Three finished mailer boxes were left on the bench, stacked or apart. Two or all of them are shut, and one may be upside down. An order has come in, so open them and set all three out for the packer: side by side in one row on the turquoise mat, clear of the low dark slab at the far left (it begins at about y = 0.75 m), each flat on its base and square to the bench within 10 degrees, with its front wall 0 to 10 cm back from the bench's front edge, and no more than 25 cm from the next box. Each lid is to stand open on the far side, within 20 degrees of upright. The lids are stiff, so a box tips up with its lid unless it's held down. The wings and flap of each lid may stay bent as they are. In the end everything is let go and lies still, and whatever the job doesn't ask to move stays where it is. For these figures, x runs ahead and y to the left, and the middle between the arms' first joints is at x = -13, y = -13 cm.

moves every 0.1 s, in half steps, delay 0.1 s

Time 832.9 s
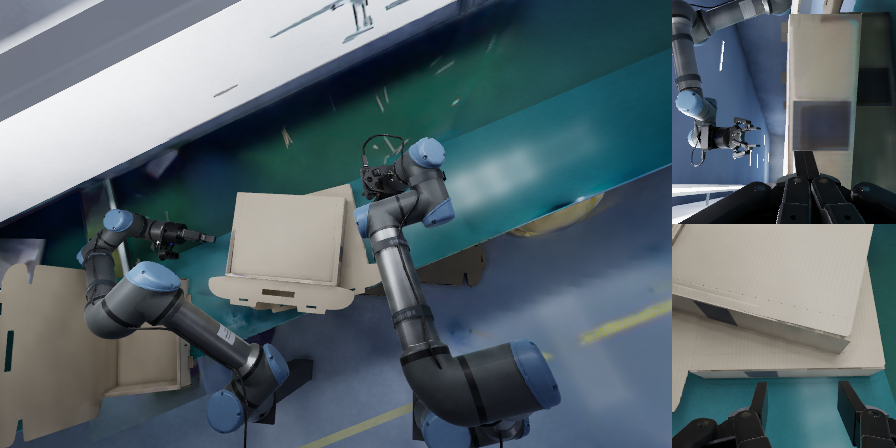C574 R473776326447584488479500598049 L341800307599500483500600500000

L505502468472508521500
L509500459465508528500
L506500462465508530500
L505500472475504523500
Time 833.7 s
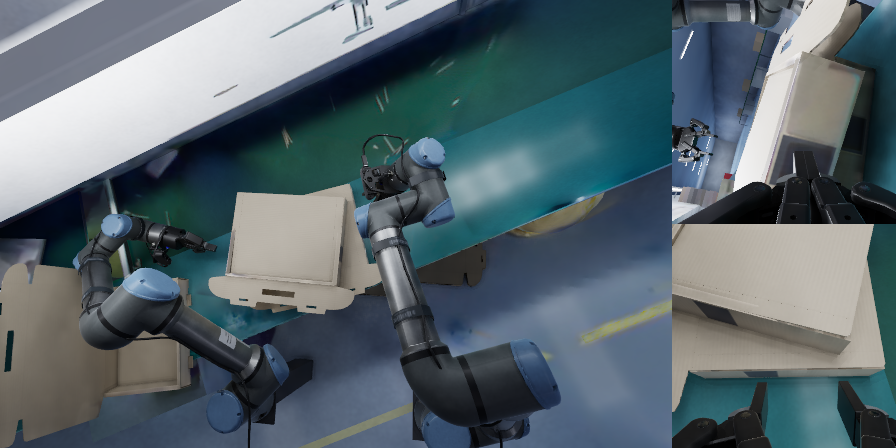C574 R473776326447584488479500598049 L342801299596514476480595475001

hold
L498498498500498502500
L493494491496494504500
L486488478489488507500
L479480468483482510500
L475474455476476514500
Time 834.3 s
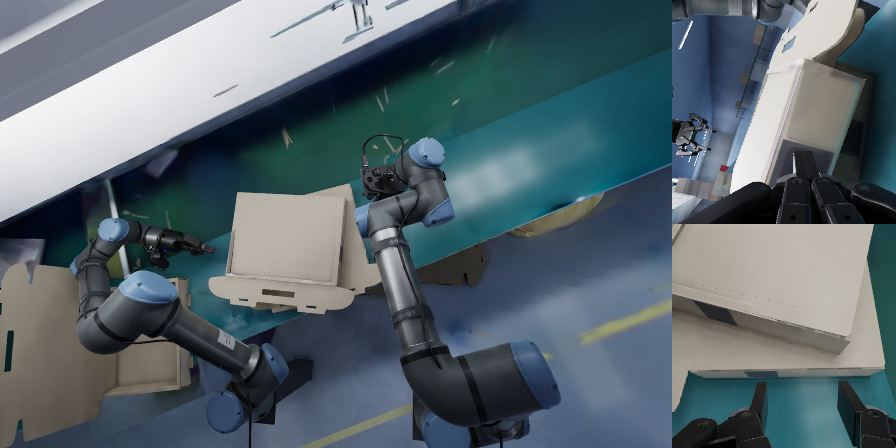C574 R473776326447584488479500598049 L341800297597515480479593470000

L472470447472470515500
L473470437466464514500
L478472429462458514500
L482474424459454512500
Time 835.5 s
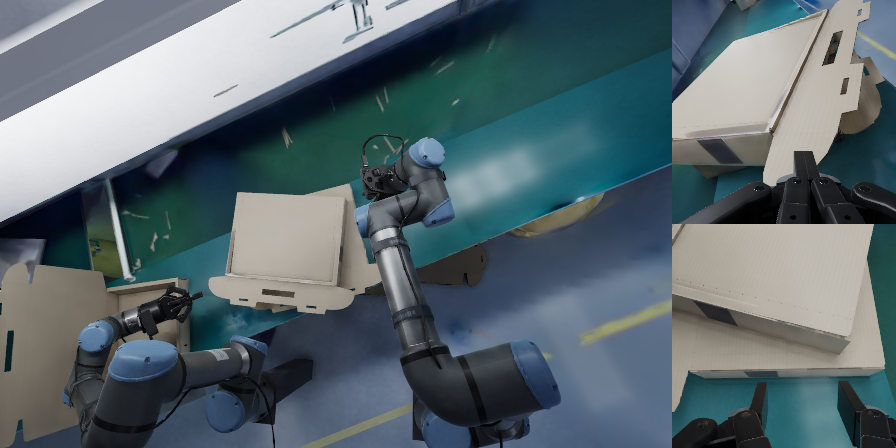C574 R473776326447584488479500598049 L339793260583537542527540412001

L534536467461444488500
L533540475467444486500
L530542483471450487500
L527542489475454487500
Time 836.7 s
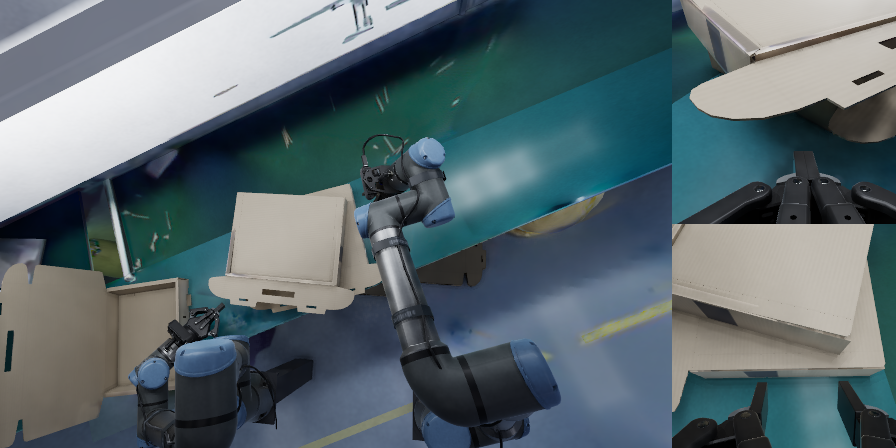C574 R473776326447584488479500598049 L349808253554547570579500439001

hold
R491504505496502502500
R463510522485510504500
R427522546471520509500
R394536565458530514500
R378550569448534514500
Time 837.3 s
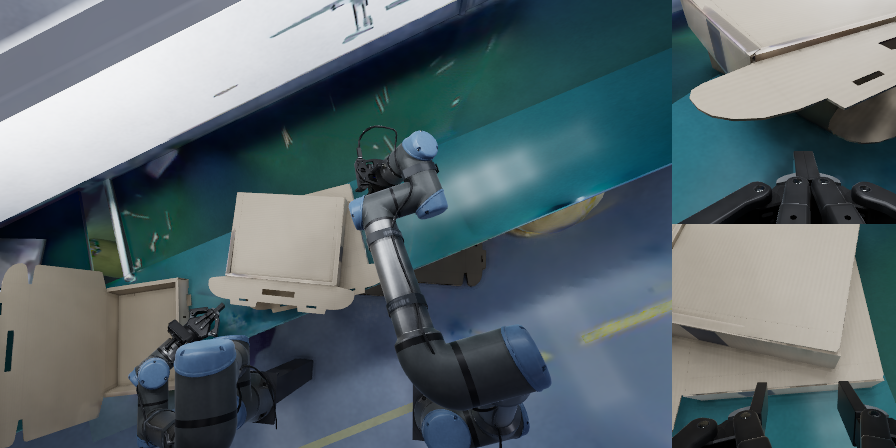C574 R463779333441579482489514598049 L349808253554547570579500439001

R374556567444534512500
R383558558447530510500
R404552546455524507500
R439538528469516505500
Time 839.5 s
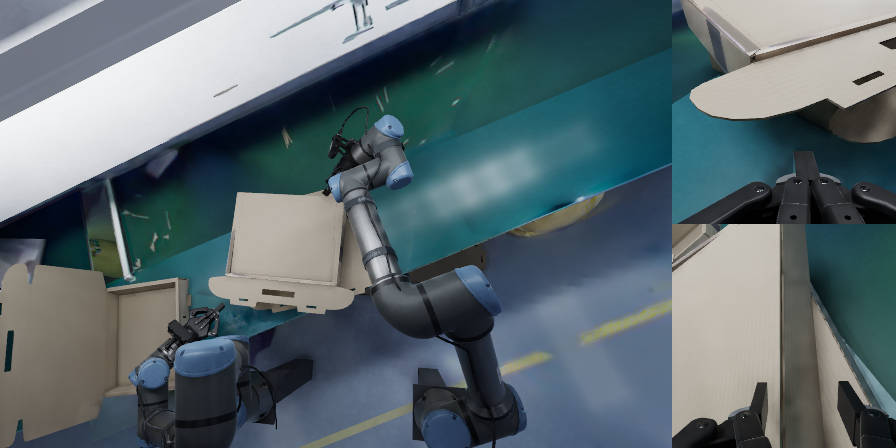C574 R438795345430564469508551586049 L349808253554547570579500439001

R500510500
R500510498
R500510498
R500510498
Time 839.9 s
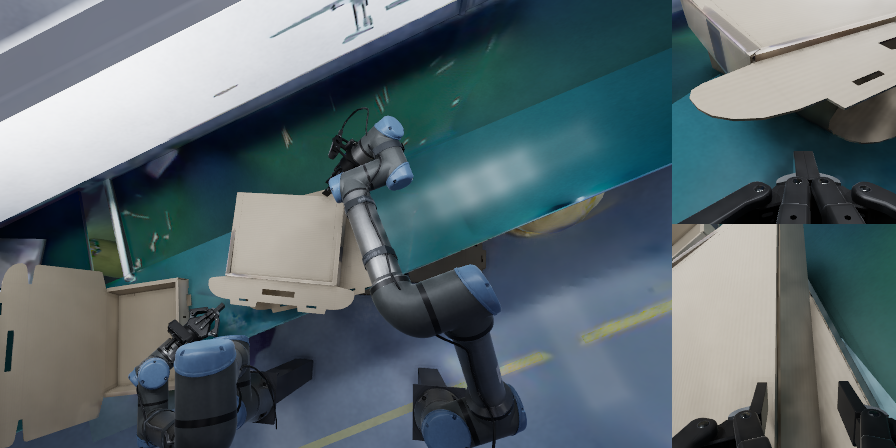C574 R438796345430564469508551586049 L349808253554547570579500439001

R500508500
R500508500
R500508500
R500506498
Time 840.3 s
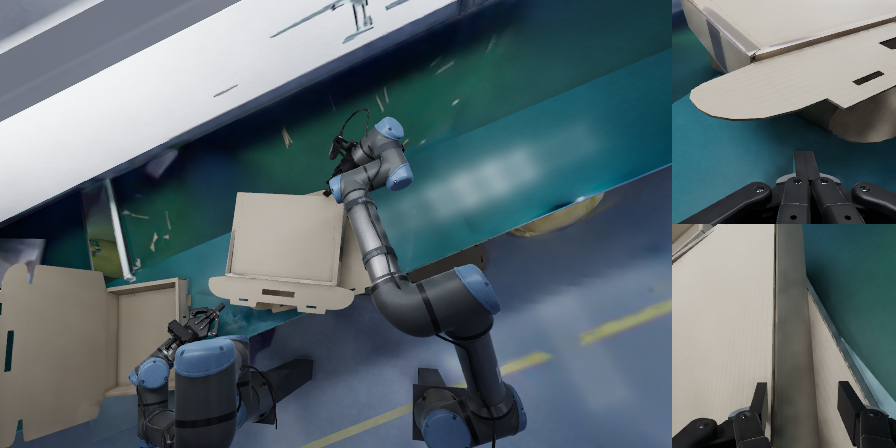C574 R438797345430564469508551586049 L349808253554547570579500439001

R500506498
R500508498
R500506500
R500508500
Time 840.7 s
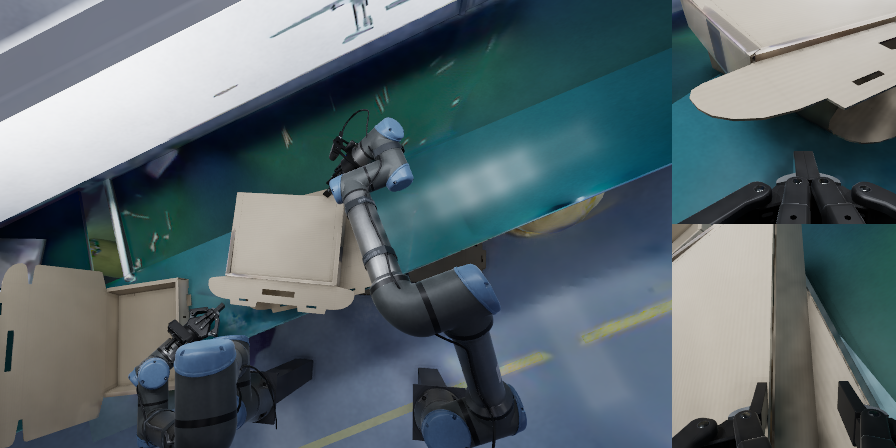C574 R438798345430564469508551586049 L349808253554547570579500439001

R500508500
R500508498
R500508498
R500508498
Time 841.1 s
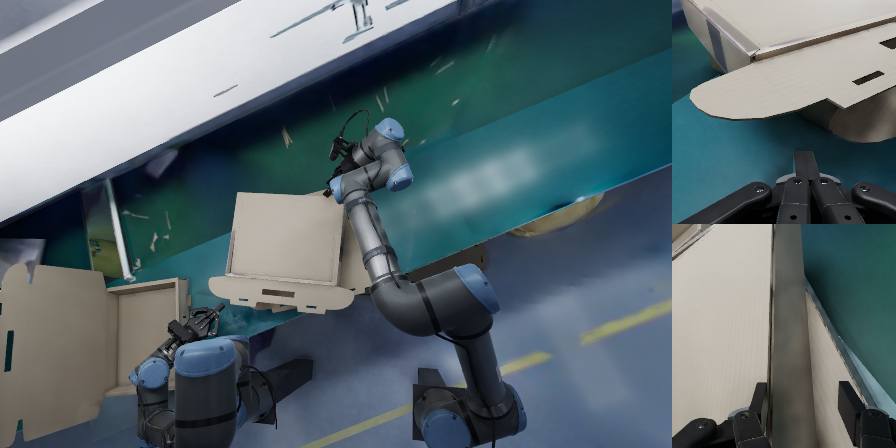C574 R438798345429564469508550586050 L349808253554547570579500439001

R502508498
R502506498
R500506498
R500506498
R500506498
R502506498
R502506498 L509498509
R500506498 L516496520
R500506498 L521496526
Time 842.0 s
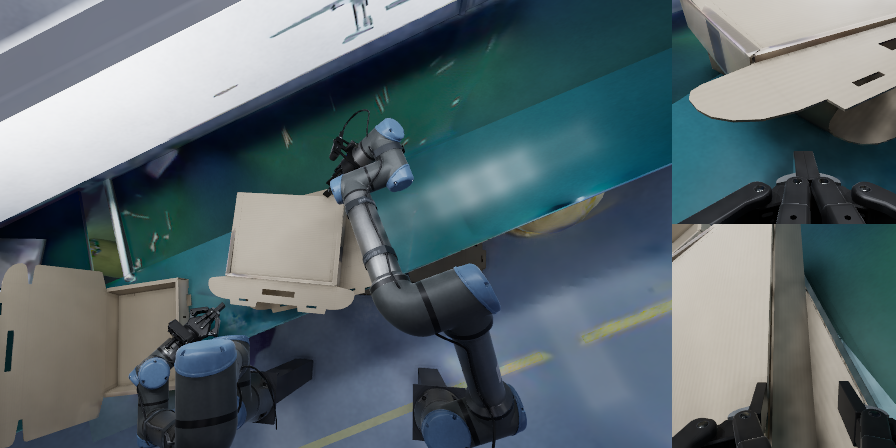C574 R438798345429564469508550586050 L350808254554547570579500439001

R500506498 L519496526
R502506498 L519498524
R502506498 L521496526
R500506498 L521496526
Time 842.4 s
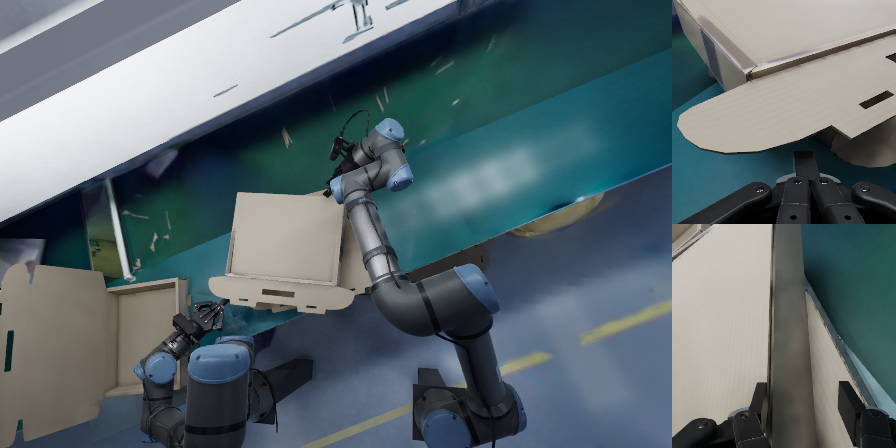C574 R438798345429564469508550586050 L354807259554547570579500439001

R500506498 L516496520
R500506498 L512464523
R500506498 L511430529
R500506498 L507404527
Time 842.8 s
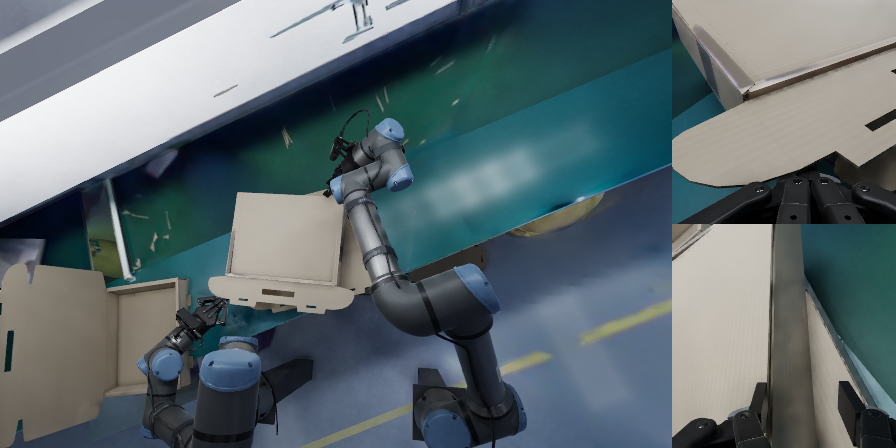C574 R438798345429564469508550586050 L357802264554547570579500439001

R500506498 L502406514
R500506498 L499406508
R500508498 L499406510
R500508496 L500406516
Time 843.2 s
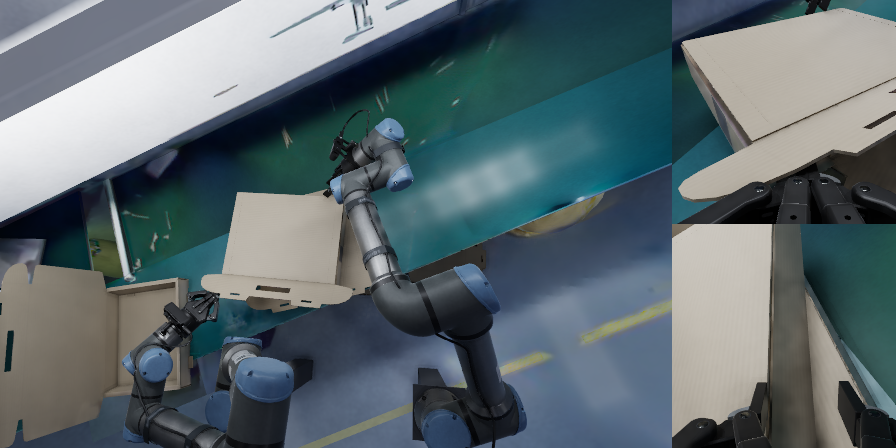C574 R438798346429564469508550586050 L358787266554547570579500439001

R500506496 L502408520
R500506496 L503410526
R500506496 L503410528
R500506496 L502412534
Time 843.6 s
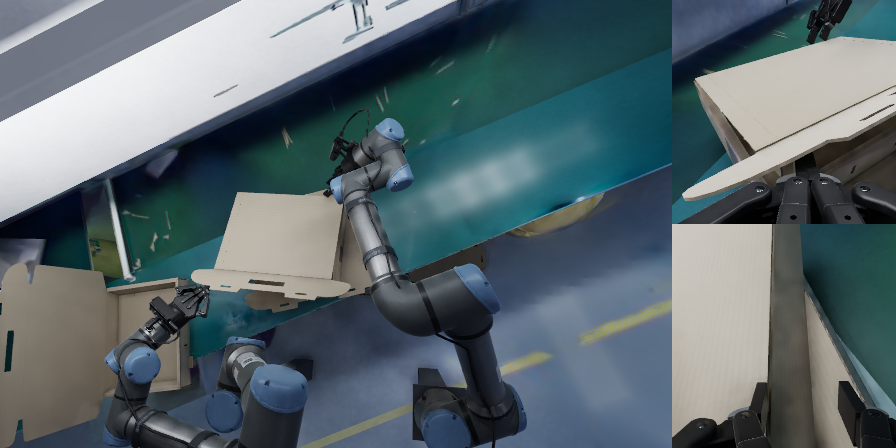C574 R438798346429564469508550586050 L358771270554547570579500439001

R500506496 L504412537
R500506496 L503416543
R500506496 L503418545
R500506496 L505422551
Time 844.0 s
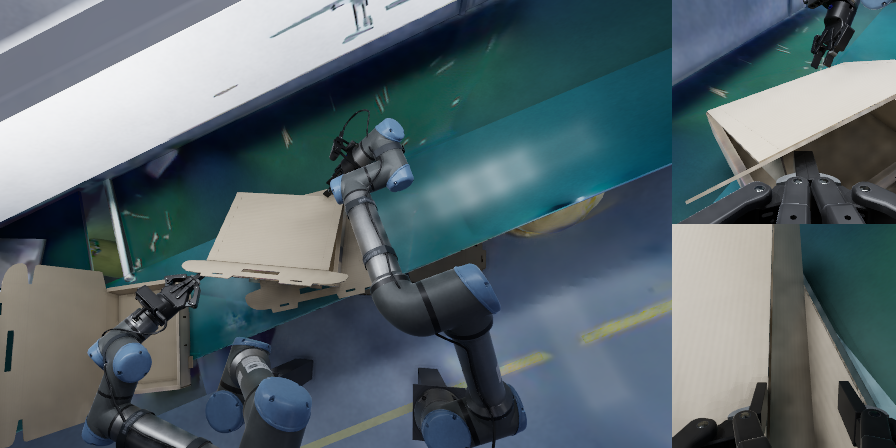C574 R438798346429564469508550586050 L359753277554547570579500439001

R500506496 L506422553
R500506496 L506426559
R500506496 L505428561
R500506496 L505432567
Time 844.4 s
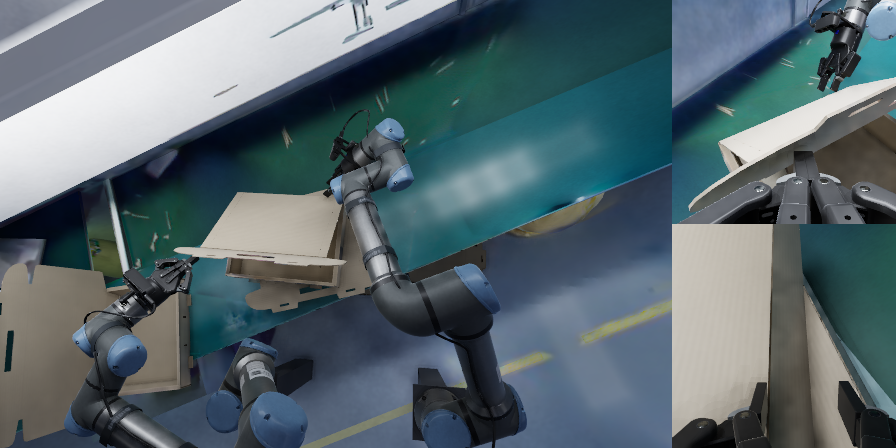C574 R438798346429564469508550586050 L360742286554547570579500439001

R500506496 L507434569
R500506496 L503460545
R500506496 L502482518
R500506496
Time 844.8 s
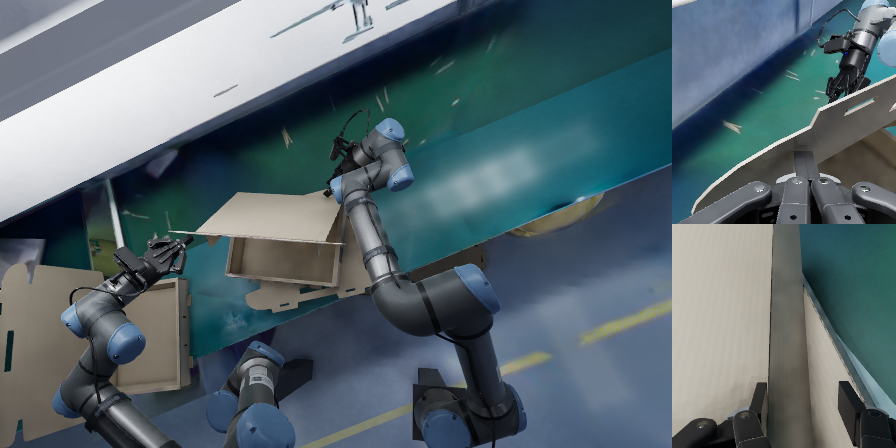C574 R438798346429564469508550586050 L360732296554547570579500439001

R500506496
R500506496
R500506496
R500506496
R500506496
R508482505
R517456514
R547434515
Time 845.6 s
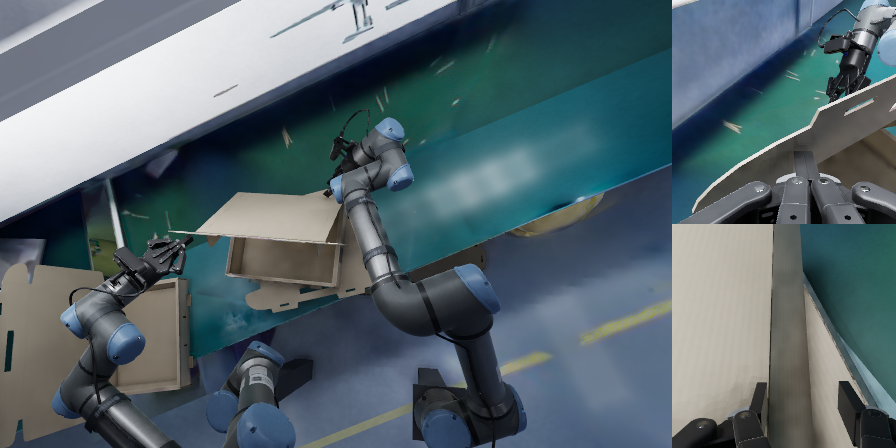C574 R439796346430564469508551586050 L360732296554547570579500439001

R572430508
R589428498
R589422496
R557448494
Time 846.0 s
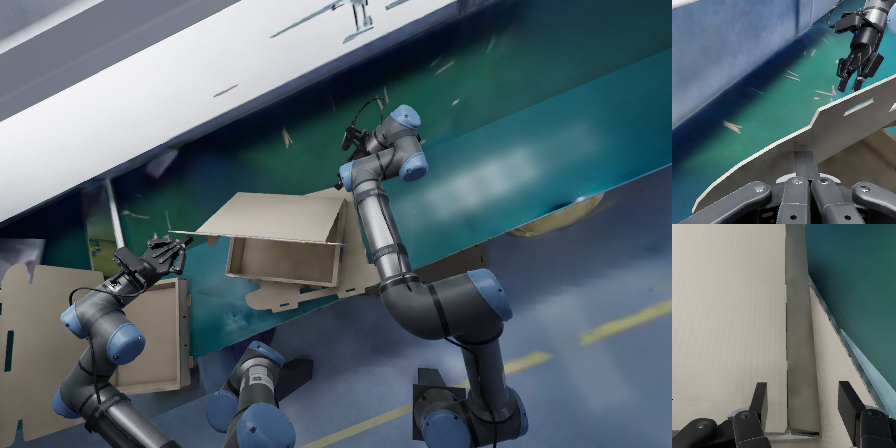C574 R451785347430564468508551586050 L360732296554547570579500439001

R524474499
R500496500
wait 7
R497490494502500498500
R488468479504498498500
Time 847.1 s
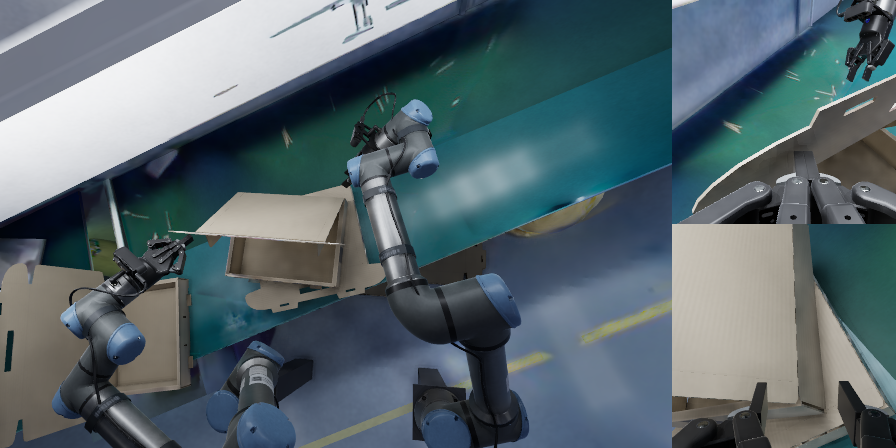C574 R456780347430564469508551586050 L360732296554547570579500439001

R479434455506496497500
R471400430509492495500
R466374404511490493500
R465354377515490492500
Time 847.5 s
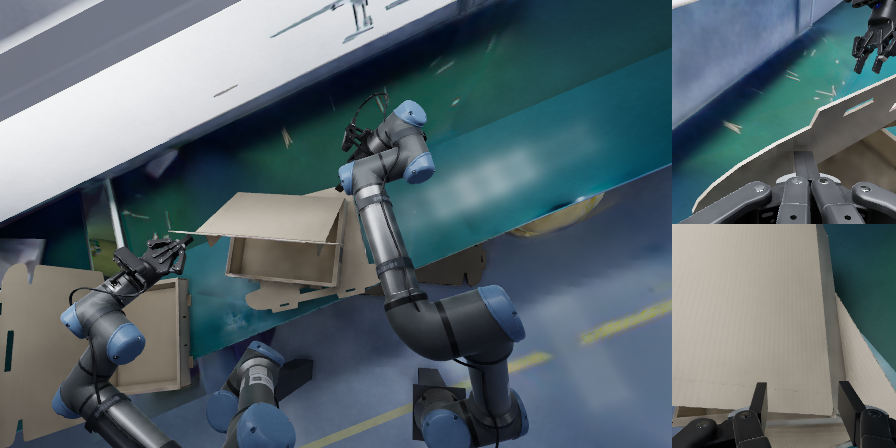C574 R452767338432567470506546588050 L360732296554547570579500439001

R468342352517490492500
R476336330519488492500
R488340312521488492500
R504350297521488492500
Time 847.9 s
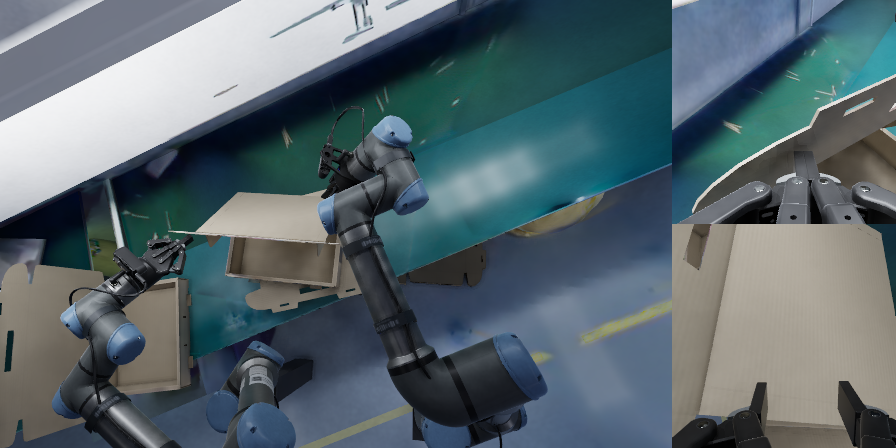C574 R447735307438574474501534594050 L360732296554547570579500439001

R521364289523490494500
R537382289523490496500
R551404292523490496500
R562424304523492496500
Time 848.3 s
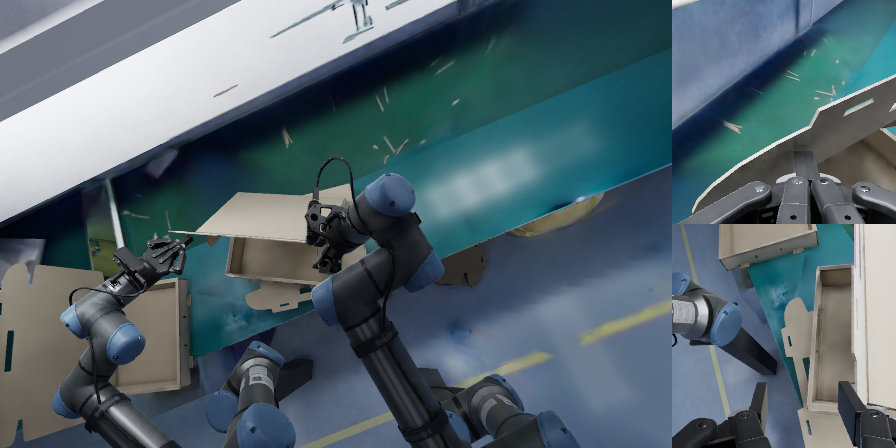C574 R451715274442579480496522598050 L360732296554547570579500439001

R568446318520492498500
R574466339520494500500
R571482361518494502500
R567492387516496502500
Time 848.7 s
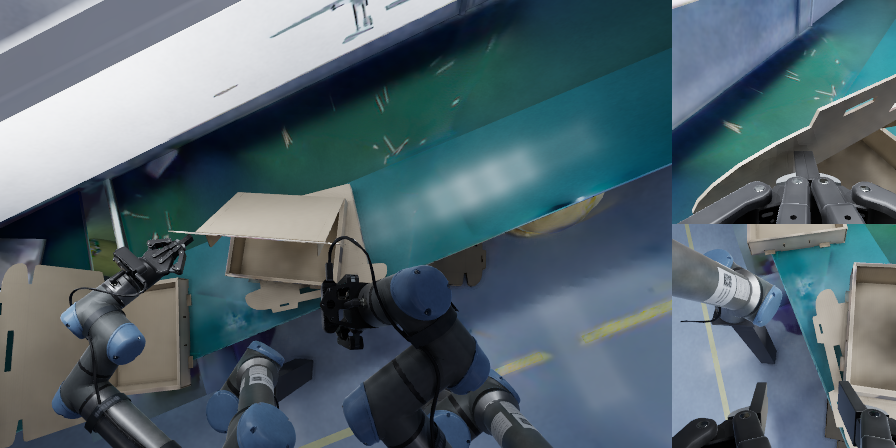C574 R463705242443581488492508599050 L360732296554547570579500439001

R556500412512498503500
R543504436508498501500
R526506461
R510504483
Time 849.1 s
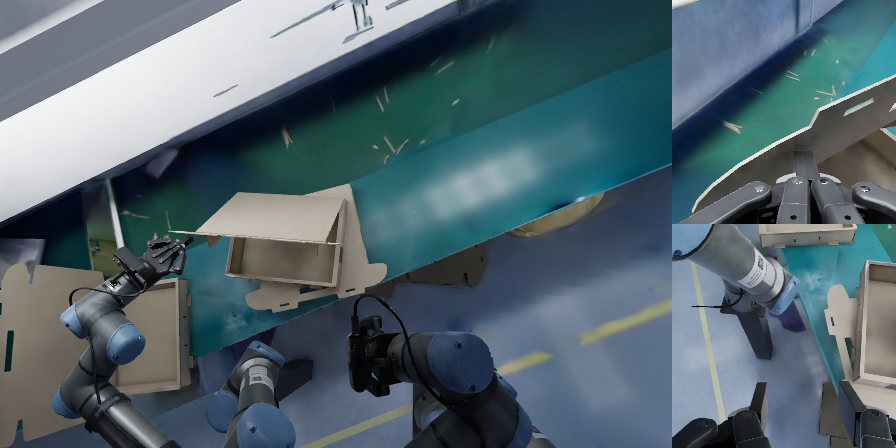C574 R473704227442581494490500599050 L360732296554547570579500439001

R502504496
R500504500
R500504500
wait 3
R493508509
R472522531500502498500
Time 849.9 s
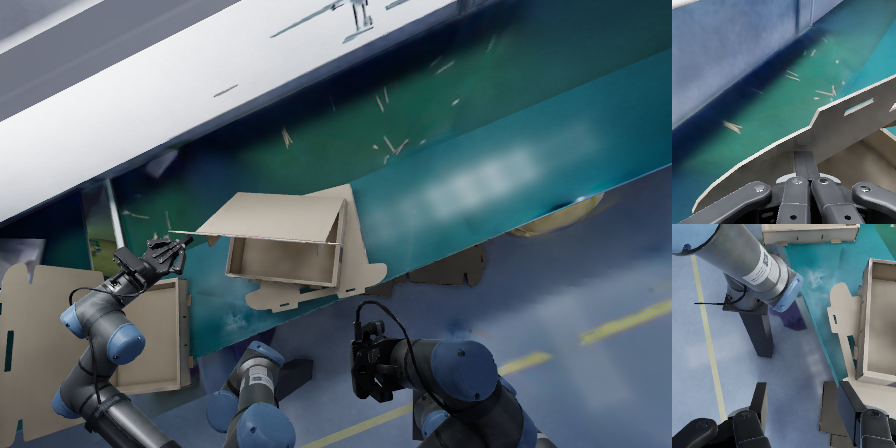C574 R474704225442581494490500599050 L360732296554547570579500439001

R441544564498504496500
R409570593499506492500
R385598612497508490500
R368624620499510490500
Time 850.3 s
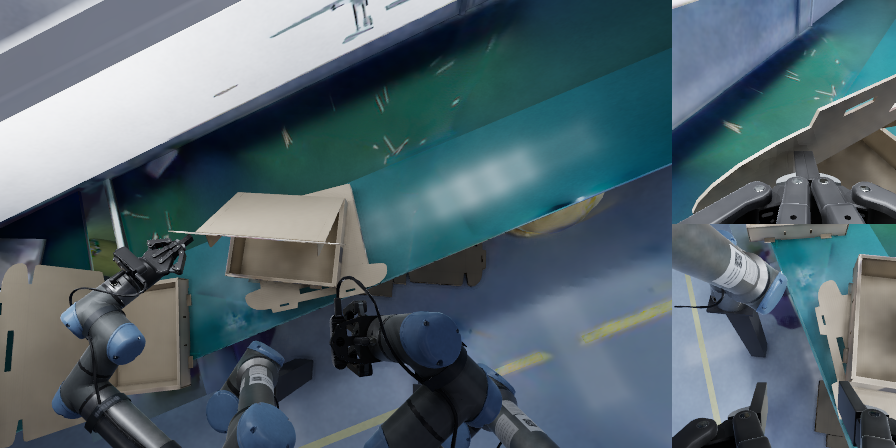C574 R462713237445583495492501600050 L360732296554547570579500439001

R358652621499510488500
R355674613499510488500
R358690601500510486500
R368700584499512488500
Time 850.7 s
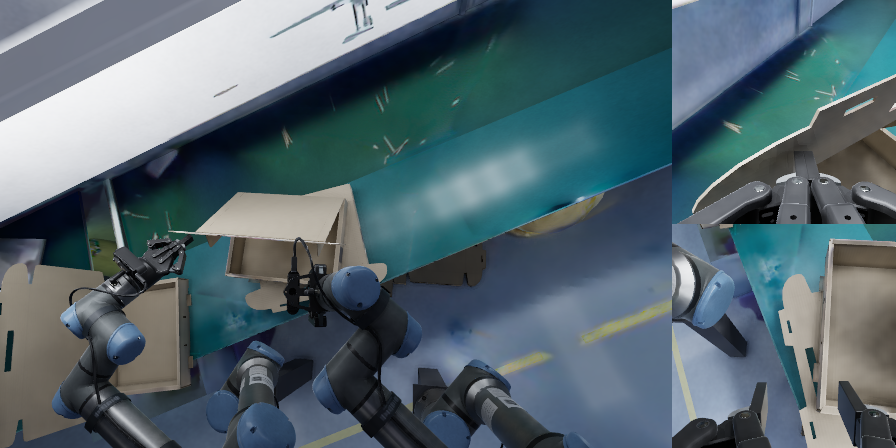C574 R437740258451587497499502600050 L360732296554547570579500439001

R382702566501512488500
R400694545501510490500
R420674530503508492500
R440648518503508494500
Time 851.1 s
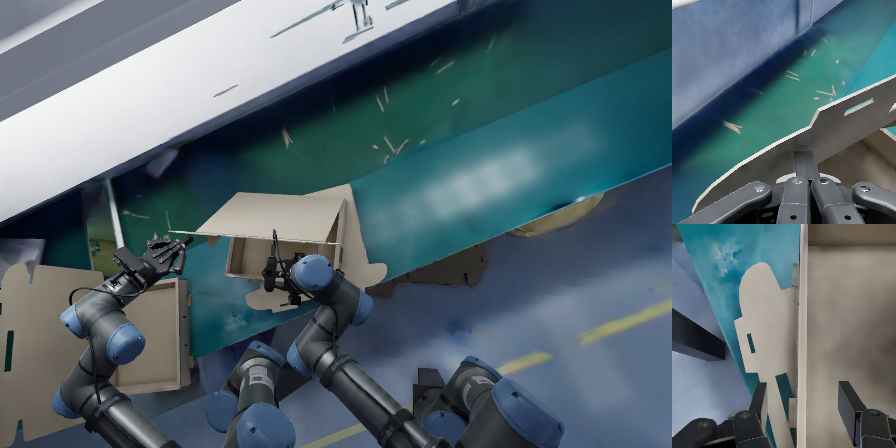C574 R417776270457590501506501600050 L360732296554547570579500439001

R459614510503506494500
R475572505
R490532503
R498508500
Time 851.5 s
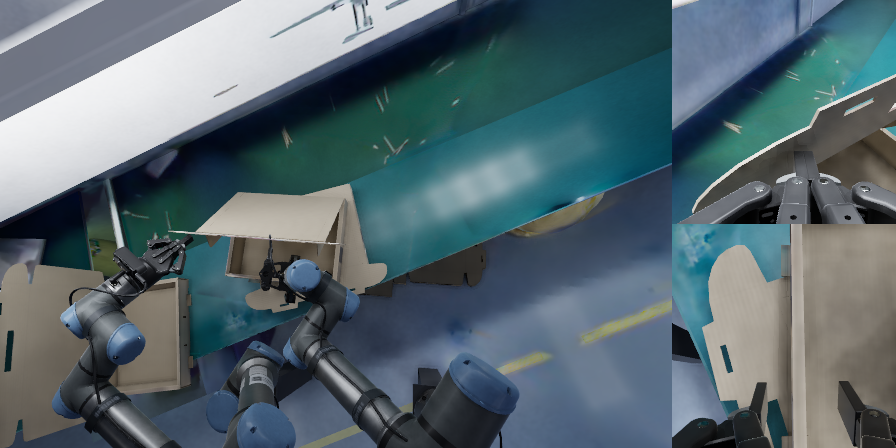C574 R410794272460591504509500600050 L360732296554547570579500439001

hold
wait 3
R498524502
R500574502
R504596502
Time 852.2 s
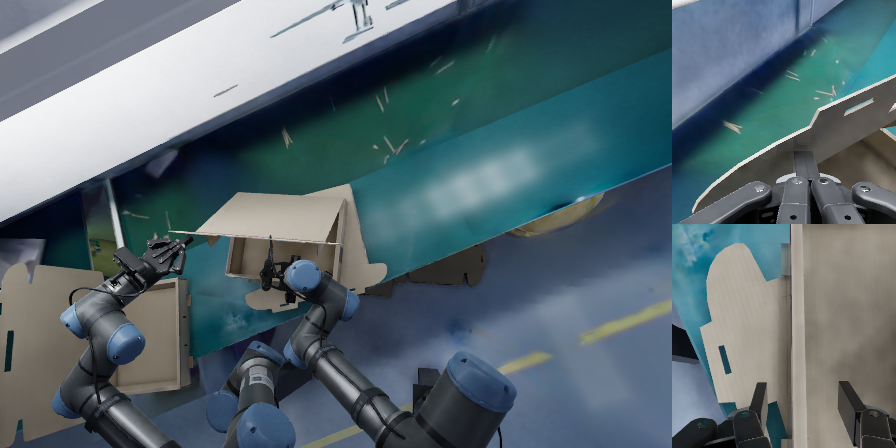C574 R410797272460591504509500600050 L360732296554547570579500439001

R504566500
R502520500
hold
hold
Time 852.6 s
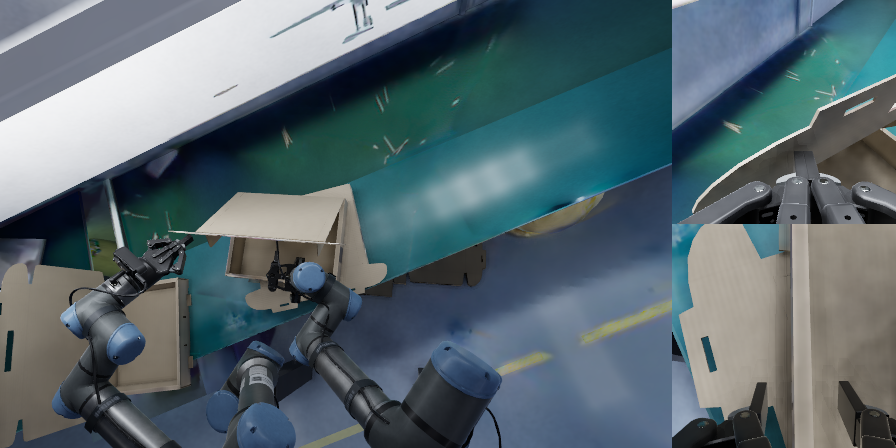C574 R410807272460591504509500600050 L360732296554547570579500439001

hold
R500502500500502500460
R500502500500502500460
R500500500500500500460
R500500500500500500469
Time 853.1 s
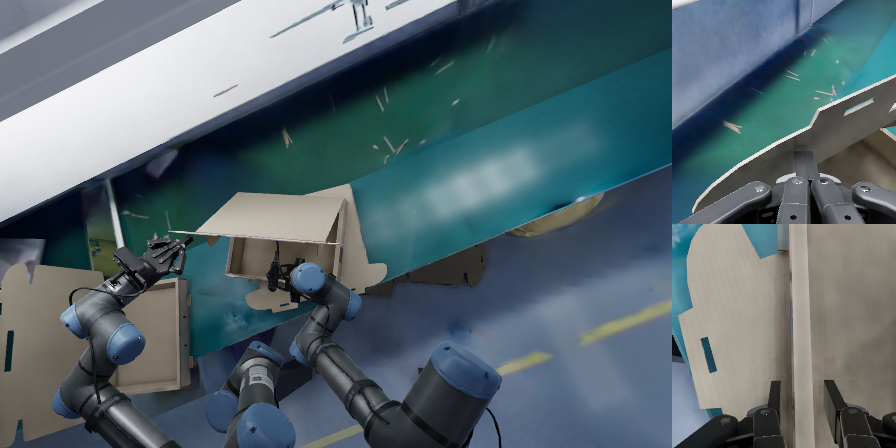C574 R410807272460591504510500600022 L360732296554547570579500439001

R502500502500500500486
R500500502500502500487
R500500502500500500487
R500500500500500500487
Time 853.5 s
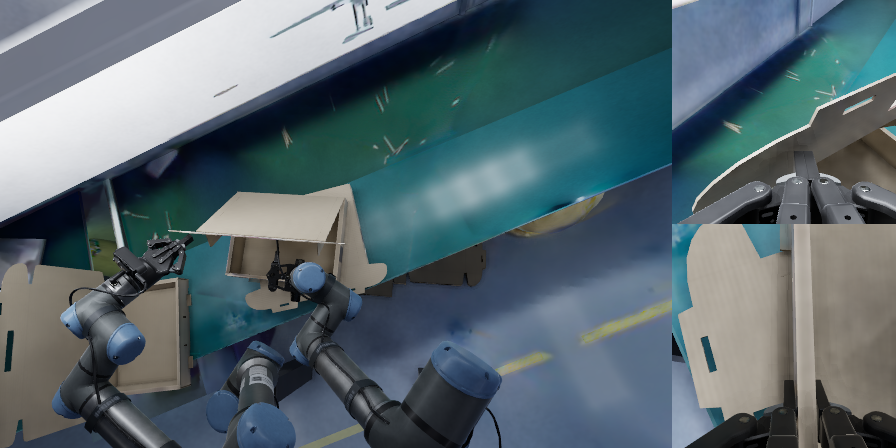C574 R410807272460591504510500600013 L360732296554547570579500439001

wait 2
L501494508498502502500
L503480530492506503500
L505464567483514508500
L512452608477518512500
L524450645474518517500
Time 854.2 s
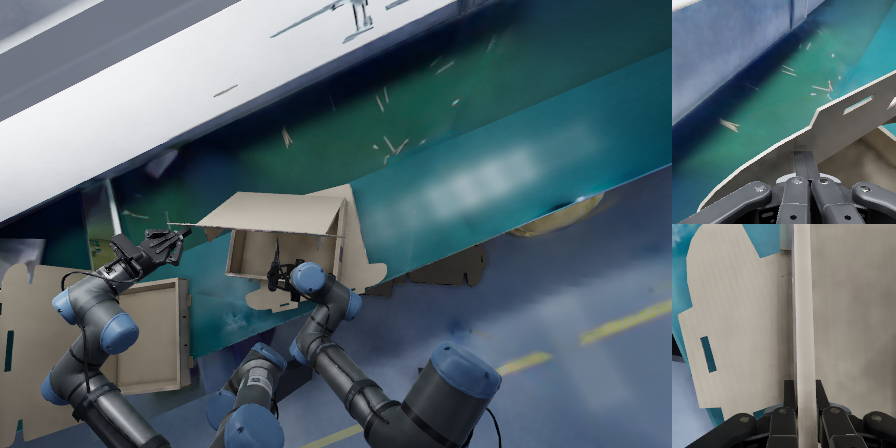C574 R410807272460591504510500600013 L361728303555553564576499435001

L544456672478514518500
L562466686482510518500
L579478678488506517500
L580486650493504513500
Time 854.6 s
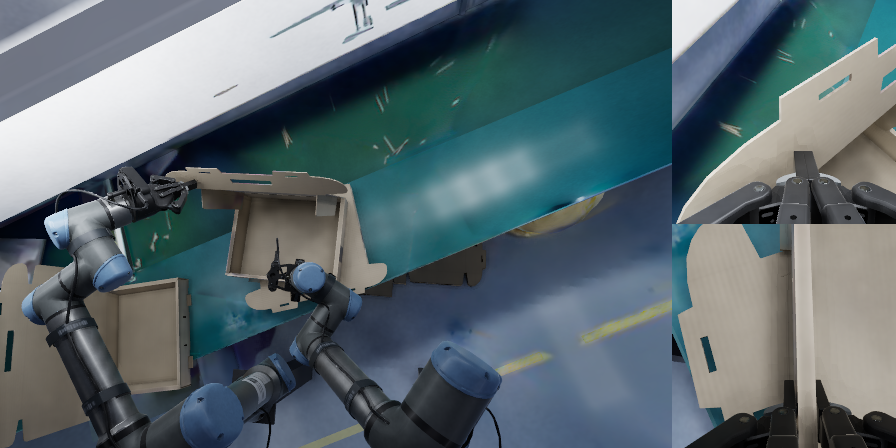C574 R410807272460591504510500600013 L371719338553568551570498429001

L562494599497502510500
L529500545
L509502513
hold
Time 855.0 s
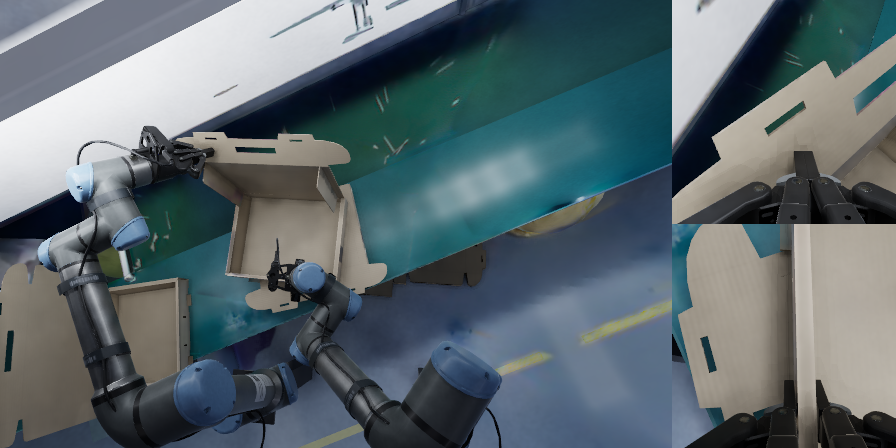C574 R410807272460591504510500600013 L378718350550571550570500429001

hold
hold
R500482500506500499490 L492478483
R500464502514500500490 L484454464
R500448502512500499490 L478434447
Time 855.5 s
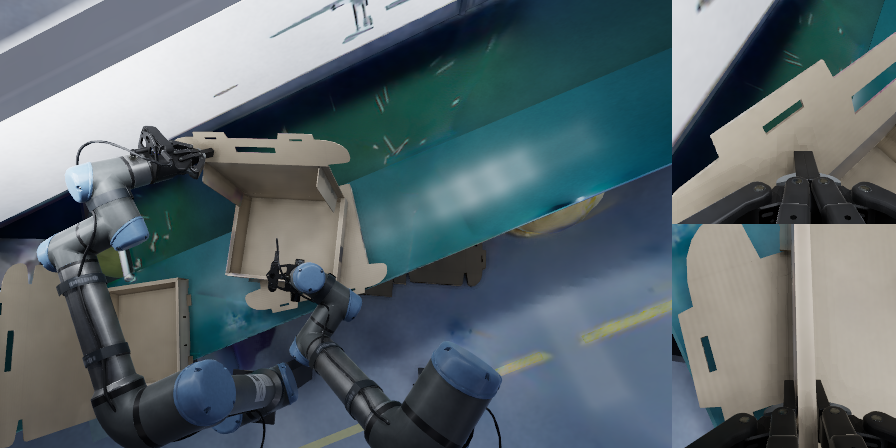C574 R410806272460591506510498600013 L378717348550571549570500428001

R500448502 L478432447
R498464500 L486456466
R498480502 L494478485
R500496502
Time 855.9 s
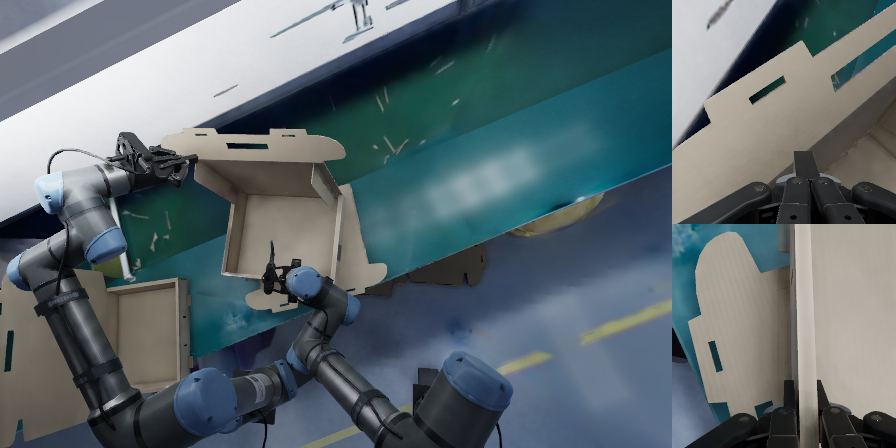C574 R410799272460591509509495599013 L374707341550571549570500429001

R500496502
R498496502
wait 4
R508500505
R532500522502498500490
R567498546504496502490
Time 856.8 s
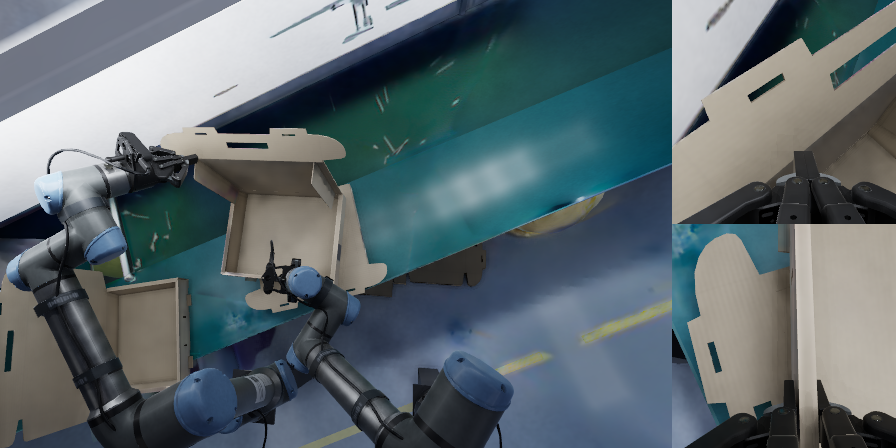C574 R411798273460591509509494599013 L374707341550571549570500428001

R606500564506492503490
R637498575506490505490
R661498578508490505490
R679498576510490505490
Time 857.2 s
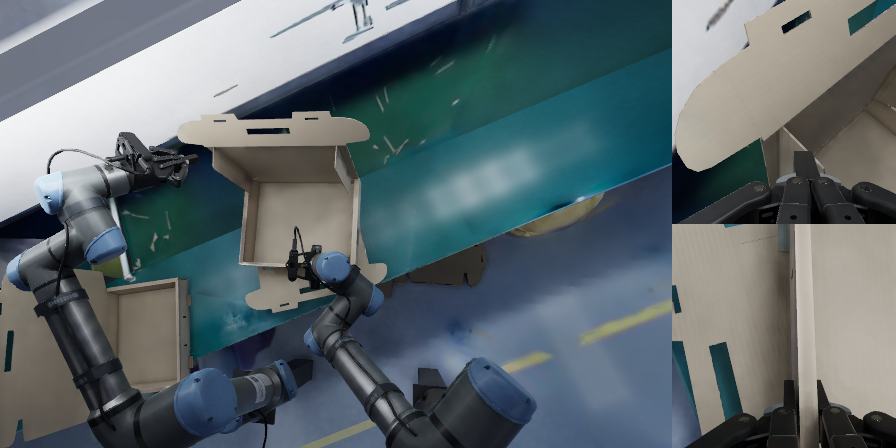C574 R430798284458590510505491599013 L374707341550571549570500428001

R690498565513490505490
R693494553515488506490
R689492539517490508490
R674492527517490506490
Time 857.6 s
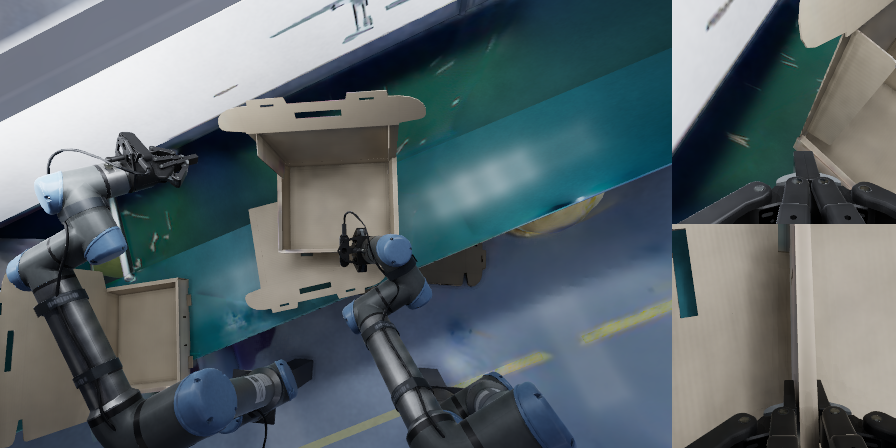C574 R463797296453587515499482598013 L374707341550571549570500428001

R658494513515492506490
R630494504514494504490
R601498497512496503490
R561500497508498501490
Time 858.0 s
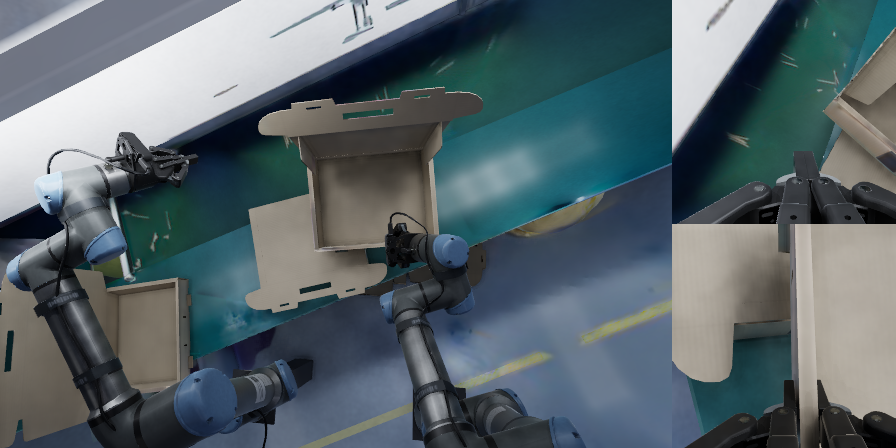C574 R490795299450584521495473596013 L374707341550571549570500428001

R526500497
R506500499
R500502496
R500504498
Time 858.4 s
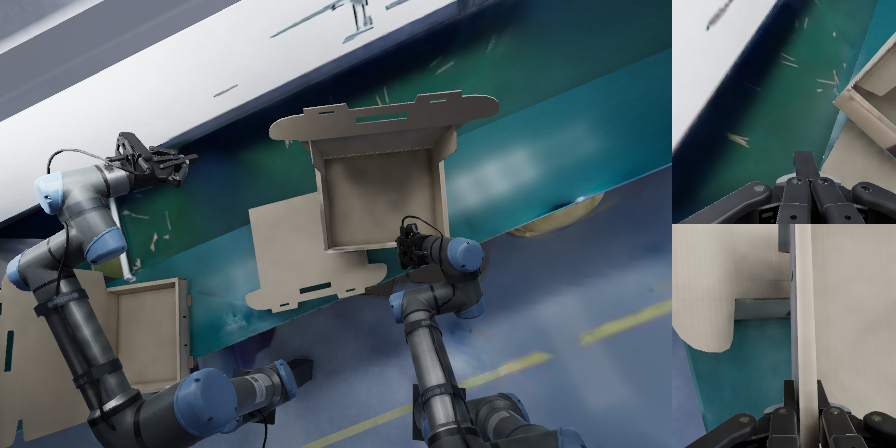C574 R496795299449583523494470595013 L374707341550571549570500428001

hold
R500504498
hold
R508504505
R526510523498498496490
R553518550497494492490
R585528574494492485490
R615538587492490483490
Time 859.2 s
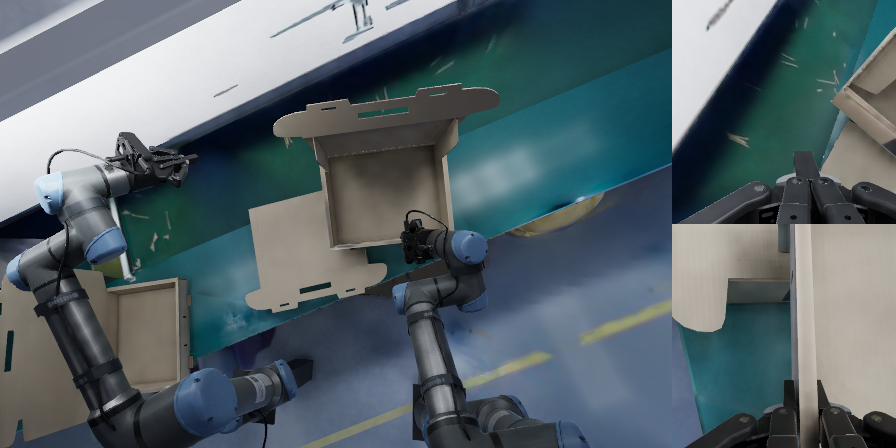C574 R501797304452585521491472595013 L374707341550571549570500428001

R643548590490486483490
R664556586488484485490
R681562576485482488490
R691568561485482490490
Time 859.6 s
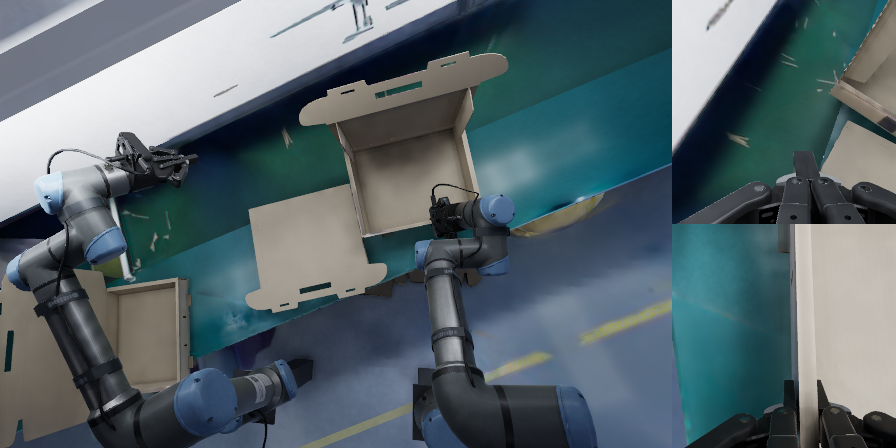C574 R527806319459591511480479596013 L374707341550571549570500428001

R694568543485480494490
R684568524486482498490
R668560506486484502490
R641554495489486505490
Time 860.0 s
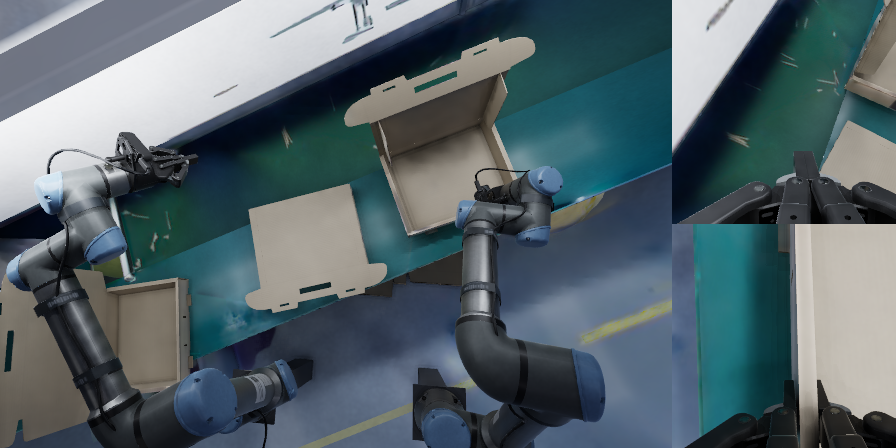C574 R564819326461592497468490594013 L374707341550571549570500428001

R610540492492488503490
R569526491496492504490
R531510495
R508504497
